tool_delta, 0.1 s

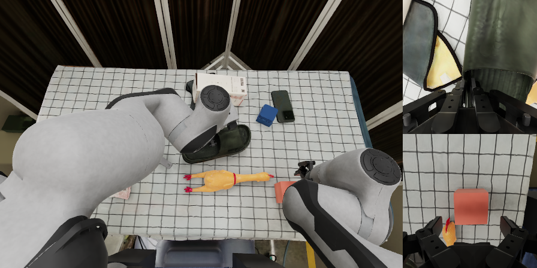R 319 701 87, 0 100 0, 0 0 -100, 85. L 21 752 288, -5 99 11, 40 12 -91, 7. Camera 835, 1 93 36, 100 -1 0

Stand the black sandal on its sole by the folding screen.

R500500500500500500500 L499501494499500500493
